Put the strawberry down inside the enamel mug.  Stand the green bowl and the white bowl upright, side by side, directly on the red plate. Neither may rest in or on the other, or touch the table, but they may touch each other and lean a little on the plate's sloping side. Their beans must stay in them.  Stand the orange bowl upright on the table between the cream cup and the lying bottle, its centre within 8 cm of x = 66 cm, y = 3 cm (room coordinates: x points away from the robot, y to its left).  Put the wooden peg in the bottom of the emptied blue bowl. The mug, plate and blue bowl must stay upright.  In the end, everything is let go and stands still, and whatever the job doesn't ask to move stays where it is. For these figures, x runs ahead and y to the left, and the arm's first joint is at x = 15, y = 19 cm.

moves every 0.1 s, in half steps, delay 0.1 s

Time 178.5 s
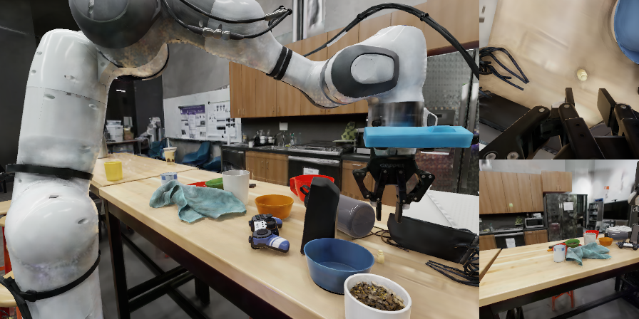C508 R572552364499600498406500535031e455463359

hold
R497500503
R496496505
R496494505
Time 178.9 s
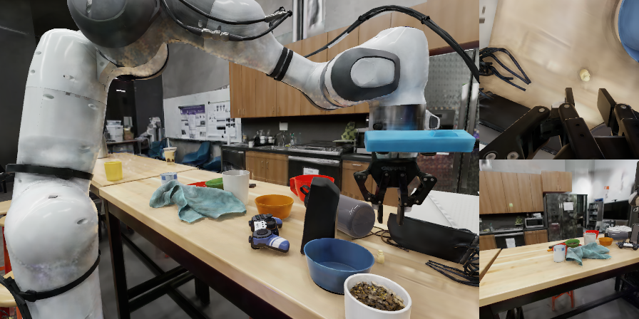C508 R572553363500600499406500535031e455462359

R497496503
hold
hold
hold
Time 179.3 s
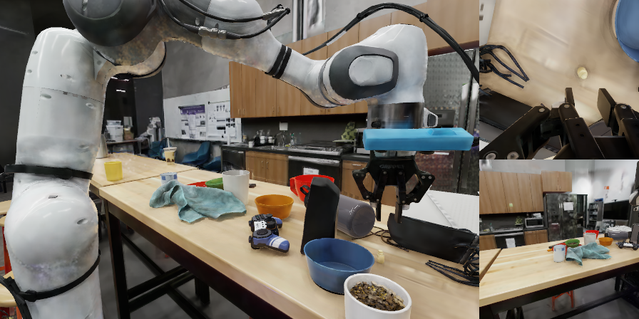C508 R571552364500600500406500534031e454462358

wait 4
R498520499
R495538502
R489558504
R489572506
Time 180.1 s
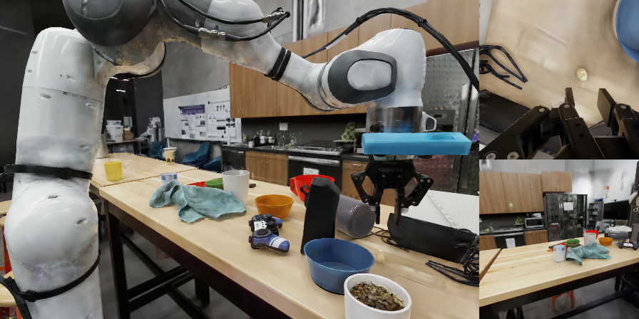C508 R571555364501600500406500534031e454462358

R491572505
R495570502
R500562500
R504554500
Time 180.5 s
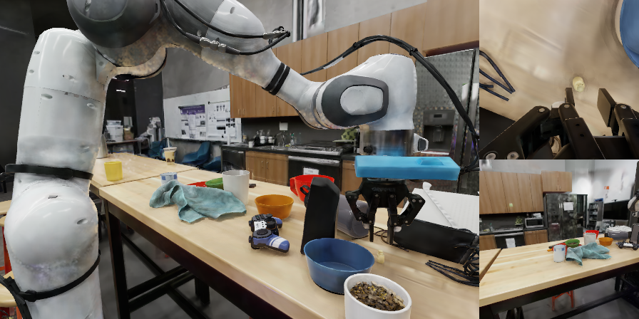C508 R569565365500600500406501534031e454462359

R507546499
R507538499
R507530499
R506522501
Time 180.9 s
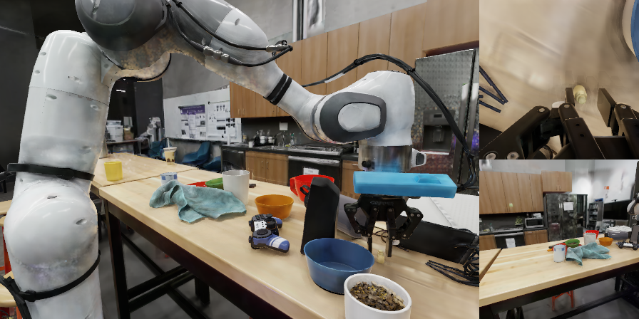C508 R568571365500600500406501534031e456463360

R506516501
R508510501
R509508500
R509506500
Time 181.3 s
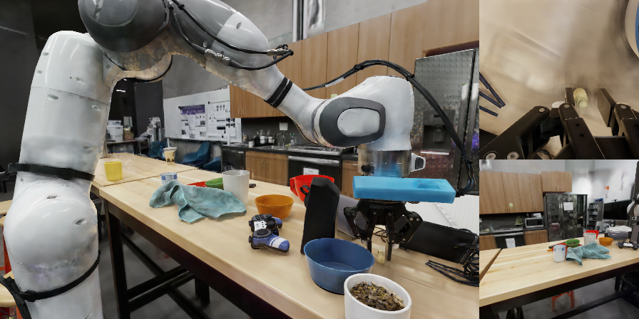C508 R568573365500600500406500534031e457464361

R507506499
R507506499
R507506499
R507504499
R506502501
R506498501
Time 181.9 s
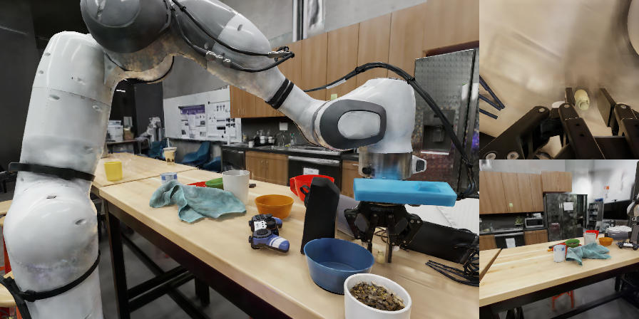C508 R569574365500600500406500534031e457464361

R506496501
R504496500
hold
hold
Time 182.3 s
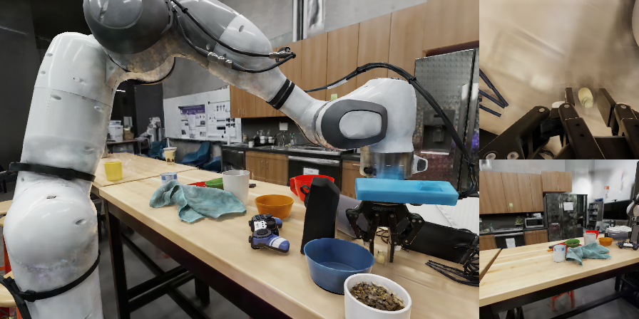C508 R570573365501600500406501534031e458464361

hold
R496500500
R496500500
R496500500
R496500500
R496500500
R496500500
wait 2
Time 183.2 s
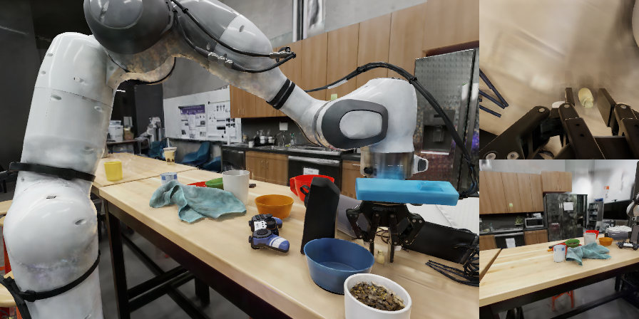C508 R570573365500600500406500534031e458464361

hold
hold
R500498500500500500469
R500498500500500500469
R500498500500500500472
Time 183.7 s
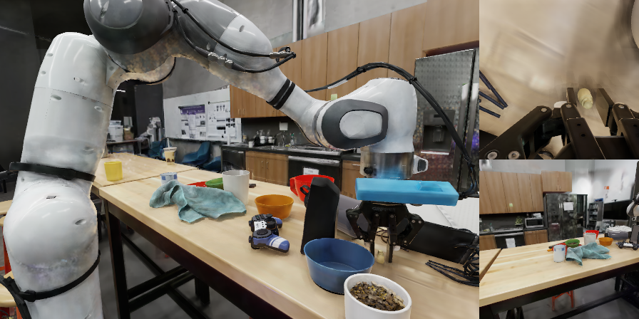C508 R569574365500600500406500534023e458464361

R500498500500500500481
R500498500500500500489
R500498500500500500489
R500498500500500500488
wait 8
R500480500
R501458498
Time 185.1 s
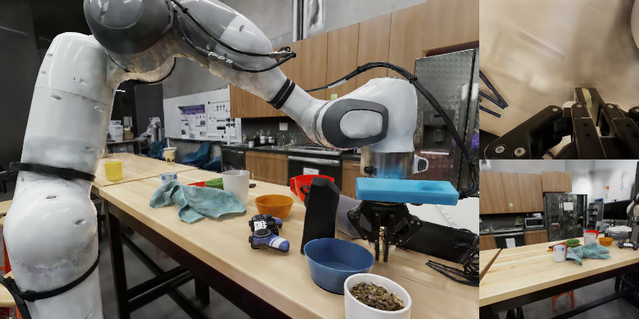C508 R569573365500600500406500534012e458464361

R498424495
R495396491
R478384477498498499490
R462384463498496499490
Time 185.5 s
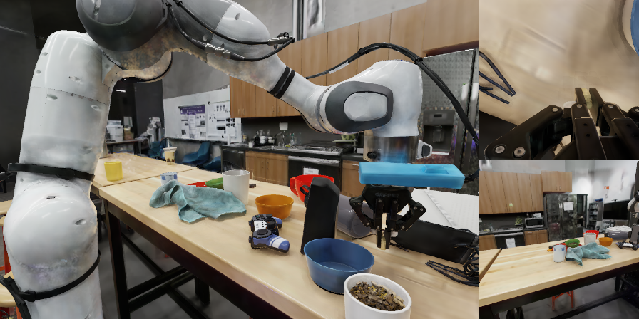C508 R570564365500600501406499534012e455463359

R435412444
R417440432496496498490
R395470431496494498490
R379492437498494499490
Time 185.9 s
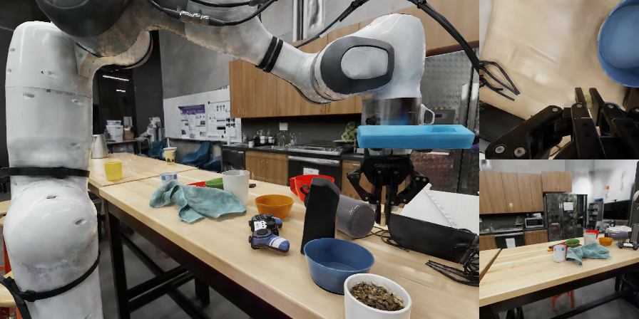C508 R564550357499600500405499531012e447459352

R377520466500494500490
R381540492501494498490
R409568507500494496490
R441588515499496493490
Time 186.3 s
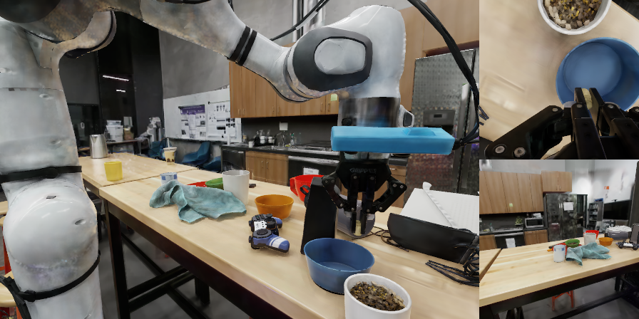C508 R548552350496600501404496527012e436455342

R468592512497500492490
R485590509495502491490
R496574505495502491490
R503564503495502491490
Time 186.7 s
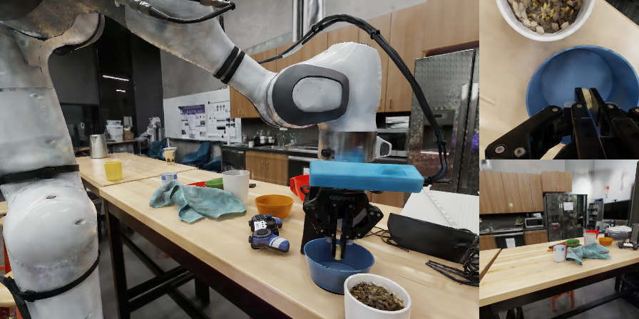C508 R542564352497600502403496525012e433455340

R505548502496502494490
R508536501496502494490
R508524501498502495490
R509514504499502493490
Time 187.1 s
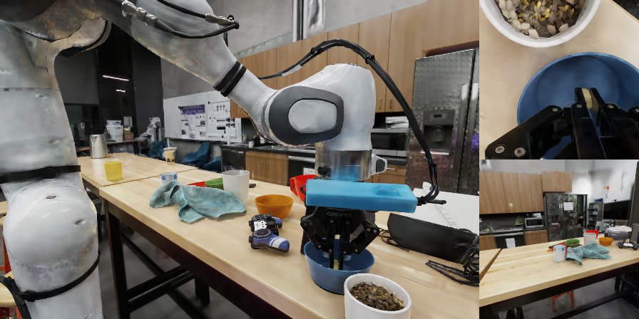C508 R541570352497600500403497525012e435455342

R509510504499502493490
R507508503501502494490
R506508505501502494514
R506508505500502496512
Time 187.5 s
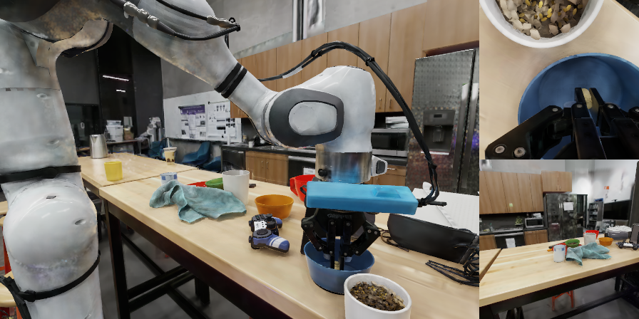C508 R542571352498600500403498525012e435455342

R505508504500502496512
R503506503
R501504503
hold
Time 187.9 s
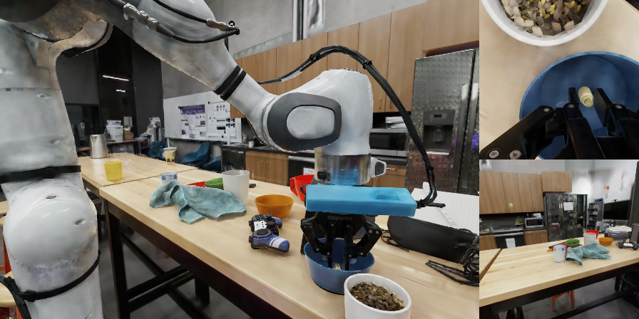C508 R542572352500600500403500525024e435455342

hold
hold
hold
hold
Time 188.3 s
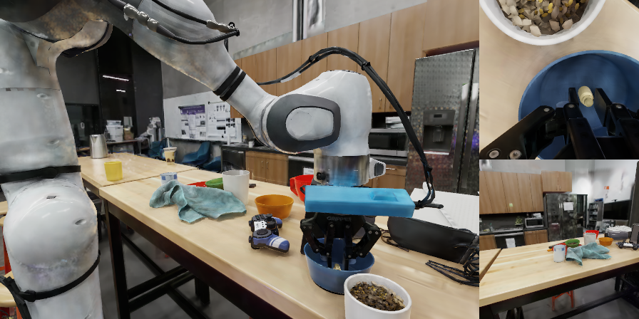C508 R542572352500600500404500526024e435455342

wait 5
R501484498
R501470498
R499438497
R497408497
R486376472
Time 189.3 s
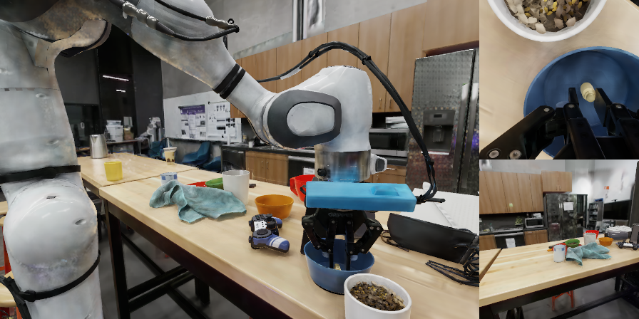C508 R543569352501600500404501526024e434455341

R479358449
R467364417
R461378397
R457408391
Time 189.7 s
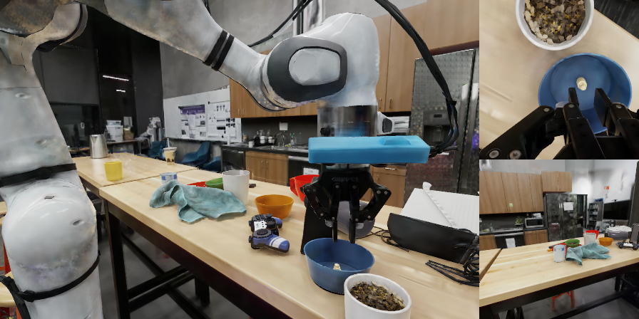C508 R542551346501600500404501527024e426455335

R458432393
R464472414500494504500
R471502432500494504500
R480520458500492504500
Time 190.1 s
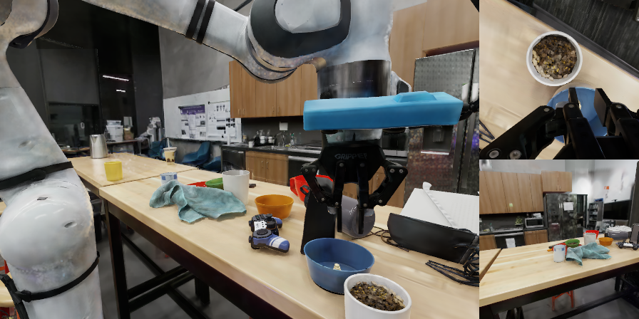C508 R538542332502600500405502530024e419455330

R483528475498492504500
R487522485498492504500
R493514490499492502500
R498508490500492500500
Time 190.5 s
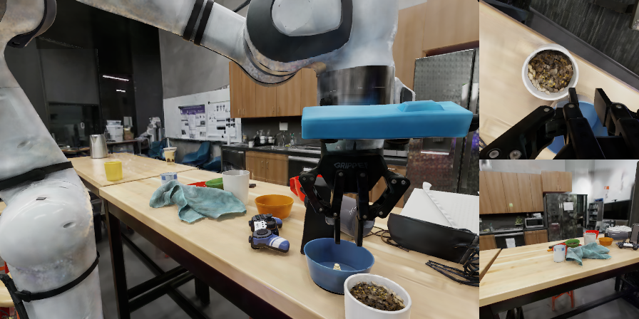C508 R536544329500600500404500529024e418456329

R499506488500492500500
R500504489500492500500
R499504488500494500500
R500504491
